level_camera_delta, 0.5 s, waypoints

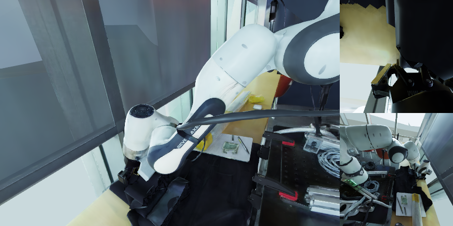R -204 495 505, -31 93 21, -48 4 -88, 53. Camera 515, -4 41 91, 100 9 0

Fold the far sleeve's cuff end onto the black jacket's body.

R497503501500500501499
